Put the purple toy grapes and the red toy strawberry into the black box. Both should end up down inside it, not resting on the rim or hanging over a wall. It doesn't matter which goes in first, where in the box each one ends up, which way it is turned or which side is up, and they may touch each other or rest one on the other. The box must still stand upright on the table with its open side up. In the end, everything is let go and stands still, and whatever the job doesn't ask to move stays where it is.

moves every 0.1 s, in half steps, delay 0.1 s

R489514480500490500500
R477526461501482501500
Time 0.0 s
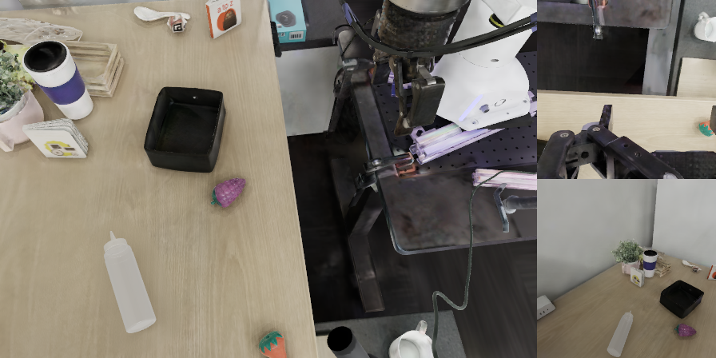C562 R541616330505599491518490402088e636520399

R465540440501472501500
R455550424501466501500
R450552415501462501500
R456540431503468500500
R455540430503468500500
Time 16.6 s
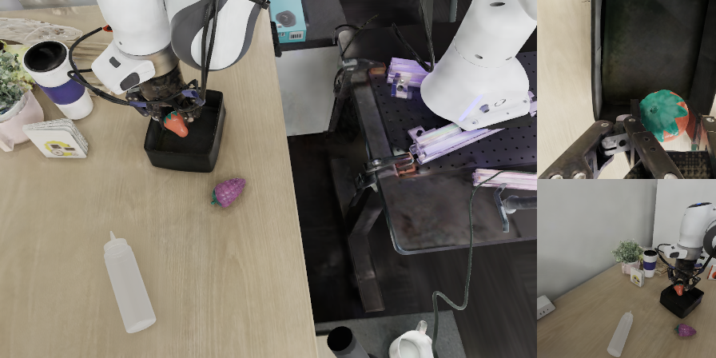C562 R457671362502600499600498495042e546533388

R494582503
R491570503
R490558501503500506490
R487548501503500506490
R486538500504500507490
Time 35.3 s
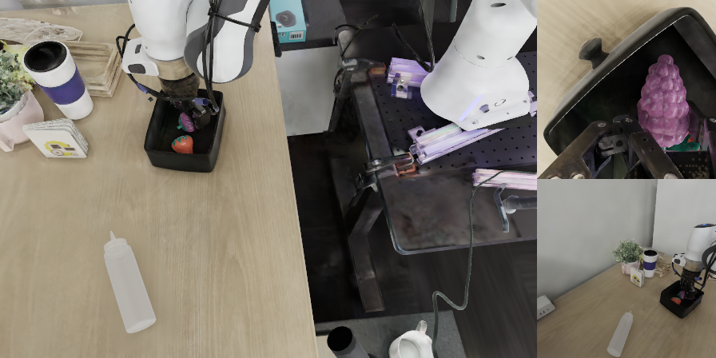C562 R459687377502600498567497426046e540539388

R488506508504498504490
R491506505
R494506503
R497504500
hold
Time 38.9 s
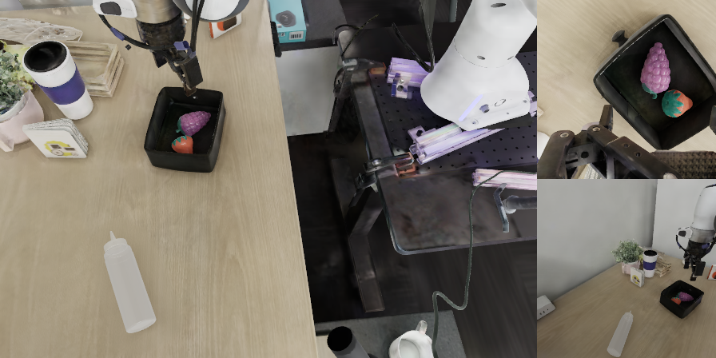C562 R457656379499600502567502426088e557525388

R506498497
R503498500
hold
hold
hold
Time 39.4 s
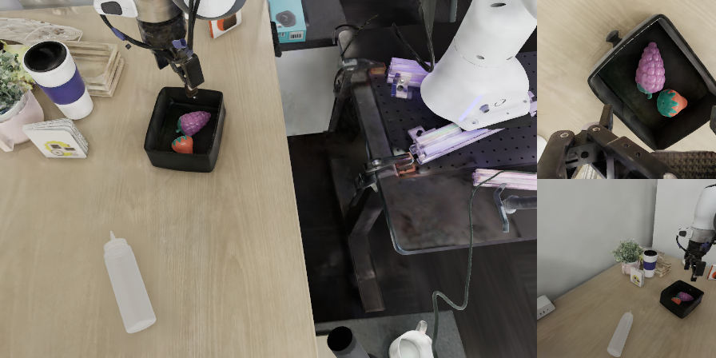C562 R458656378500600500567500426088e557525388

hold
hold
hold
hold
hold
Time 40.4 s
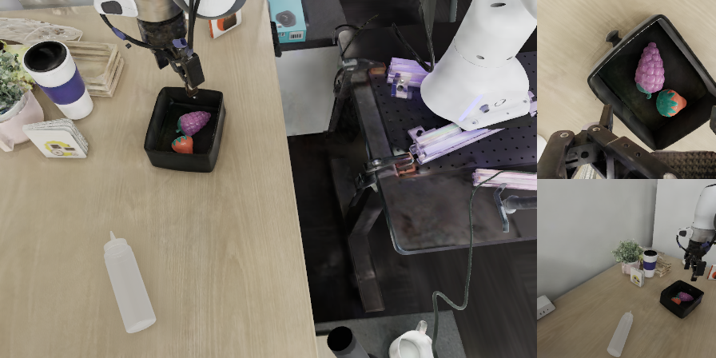C562 R458655378500600500568500426088e557524388

hold
hold
hold
hold
hold
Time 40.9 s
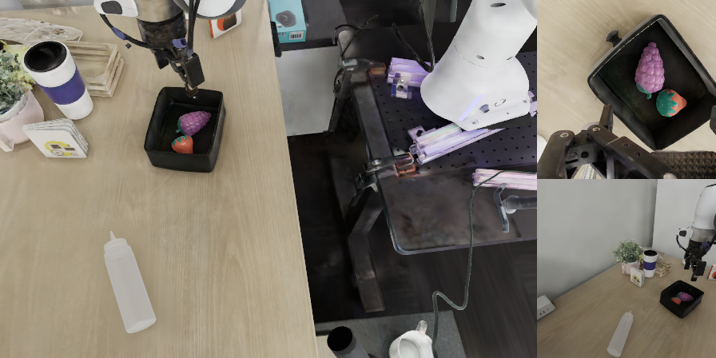C562 R458655378500600500568500426088e557524388

done
